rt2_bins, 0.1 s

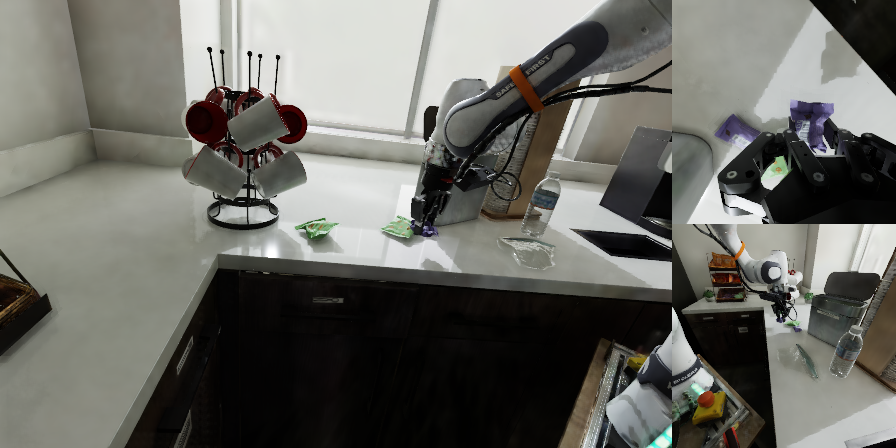R 514 -62 59, 6 -1 -100, 7 100 -1, 39. Camera 164 656 389, 61 -68 -41, -70 -70 11

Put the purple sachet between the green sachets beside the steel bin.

0 128 128 120 129 128 128 255
